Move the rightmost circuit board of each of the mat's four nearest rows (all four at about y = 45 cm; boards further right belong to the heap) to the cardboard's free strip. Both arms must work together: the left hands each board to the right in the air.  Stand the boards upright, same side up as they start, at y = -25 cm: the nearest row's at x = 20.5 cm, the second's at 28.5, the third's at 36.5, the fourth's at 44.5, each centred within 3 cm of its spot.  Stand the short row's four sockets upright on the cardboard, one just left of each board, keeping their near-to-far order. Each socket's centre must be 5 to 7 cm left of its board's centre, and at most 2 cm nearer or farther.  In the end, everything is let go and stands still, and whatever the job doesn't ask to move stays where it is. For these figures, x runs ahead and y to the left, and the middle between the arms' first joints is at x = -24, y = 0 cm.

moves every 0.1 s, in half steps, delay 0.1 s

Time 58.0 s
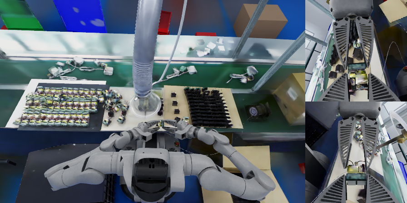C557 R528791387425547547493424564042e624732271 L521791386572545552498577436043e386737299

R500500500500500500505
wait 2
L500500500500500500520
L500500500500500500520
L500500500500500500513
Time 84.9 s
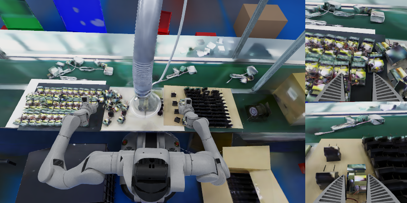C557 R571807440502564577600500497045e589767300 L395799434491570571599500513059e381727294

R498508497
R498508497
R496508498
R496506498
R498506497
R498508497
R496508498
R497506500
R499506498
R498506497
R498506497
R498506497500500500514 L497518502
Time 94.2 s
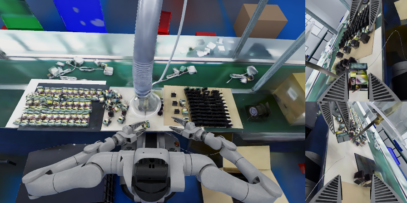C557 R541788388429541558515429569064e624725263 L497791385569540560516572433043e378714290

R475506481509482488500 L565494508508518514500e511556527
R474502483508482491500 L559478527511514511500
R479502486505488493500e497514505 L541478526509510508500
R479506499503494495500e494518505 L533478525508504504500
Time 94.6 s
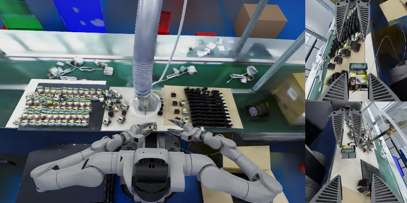C557 R536789384425543551502425566064e625724267 L510792384572546552500575434043e380723297

R476504509 L531488516e517550499
R480506513 L528488513e517546499
R483506511 L523490510
R487504510e494518505 L519492511
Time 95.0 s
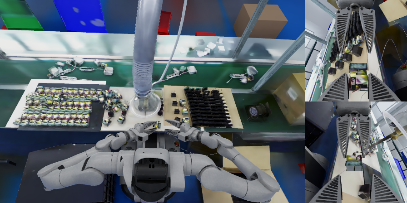C557 R531790385425542550501424565064e625727268 L516791385572545552499576435043e382730298

R491504507503498498500e490524500 L515494509
R493500511 L512494509
R493502508 L511496504501502502500
R494504505 L511496504
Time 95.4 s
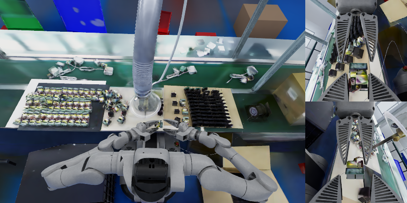C557 R529791386424542550500424565064e624730269 L519791386572546552499576435043e384734299

R495504507 L509496505
R495504507e492518499 L509496505
R498504504500500497495e490518497 L504498505
R502500506502500499495 L501496504
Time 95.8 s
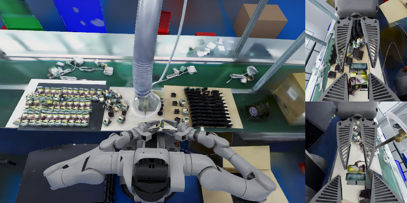C557 R527791386424542549500424565063e624731269 L520791386573546551499576435043e385735300

R504502505502500499490
R504502502500500497490
R503502500500500497490
R503502500502500499490
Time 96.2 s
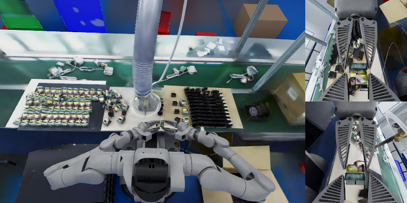C557 R527791386424543550499423564047e623732269 L521790386573545552499576435043e385736300

R503504500500500500490
R500502500500500500490
R501500502500500500495
R501500502500500500495
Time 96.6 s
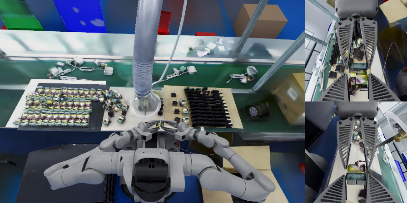C557 R527791386424542550499423564043e623732269 L521790386573546552498576435043e385736300

R501500502500500500495
R501500502500500500505
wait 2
L500502500501500502519
L500502500501500502519
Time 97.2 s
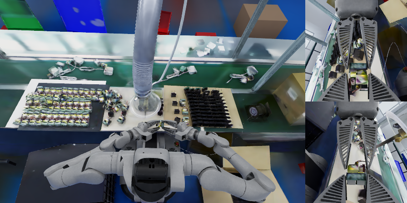C557 R528791387424542550499423564043e623732269 L520791386572546552498576436049e385736300

L500500500500500500513
hold
hold
hold
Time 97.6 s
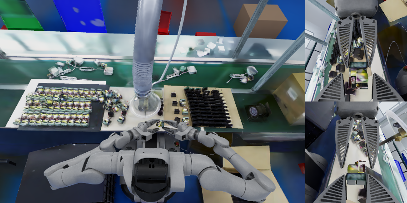C557 R528791387424542550499423564043e623732268 L520791387572546552498577436061e384733300

hold
R525498509494512505500 L478494492
R552496520487524513500 L453488486
R553504535481528518500 L442496469492494496506
R546508548478528520500 L442504462485488491506
R538504561478528520500 L448512460480486488509
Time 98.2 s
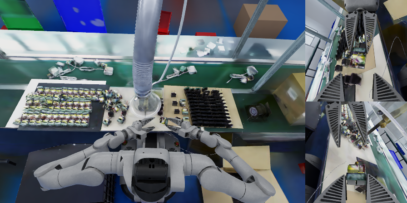C557 R536790392428540557517431570043e622733266 L510786387571544556503577436065e380724296

R536502568479526519500 L455516459477486487507e498484420
R534500572480526520500 L457516468479482489509e504500415
R533500574480526520500 L457510478480480488507
R531498572481528518500 L461504483482482486508
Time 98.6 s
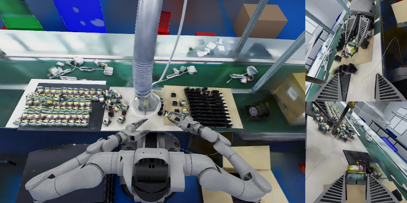C557 R543791407434539564543450575043e621737271 L499786383567545559519566428076e379718281

R533498571482528516500 L462504484482482486506
R529498566484530518500 L463502486483482488507
R531496565484532515500 L463500489483482488500
R529496559484534515500 L461502493483482488505
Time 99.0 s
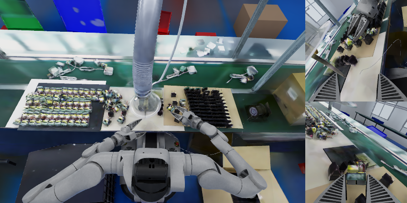C557 R549792418443540571562465570043e619742276 L492785381564546561532557424083e381717271

R526498556486534514500 L461502495483480488500
R524500553486534511500 L462502497483480488500
R525496551486534511500 L463502499483482488500
R525494551486536511500 L462502500483482488500
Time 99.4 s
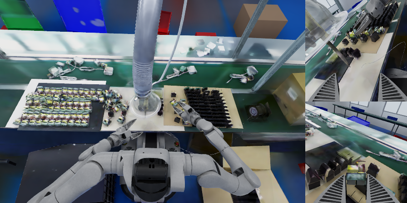C557 R555792430459545579582481553043e614749282 L484785381560548564548543424086e384716261

R525496551487536510500 L463500501483482488500
R521494552487536510500e457544559 L463500501483482488500
R522492554487536510500e448546569 L464502503483482488500
R525488557488536507500 L464502503483482488500
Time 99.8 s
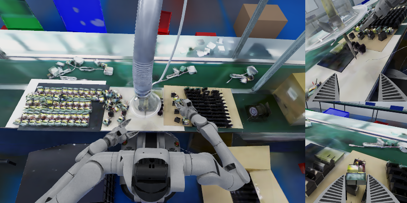C557 R560794438476551582594490534043e606757291 L478784381557550566559531426086e387716255

R523492555486536508500 L464500506483482488500
R519494556486536508500 L465498507483482488500
R517494558488536507500 L465498507483482488500
R511512553491530507500 L468498508484484490500
